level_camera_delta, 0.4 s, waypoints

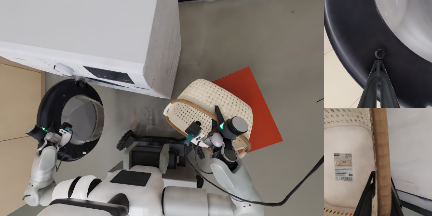R 89 453 -2, -2 54 84, 36 -78 51, 7. L -606 557 -86, -61 64 48, 27 73 -63, 0. Camera 1236, -16 99 0, 99 16 0

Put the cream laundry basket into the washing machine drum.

R446520496487480509493 L454506496496499527500
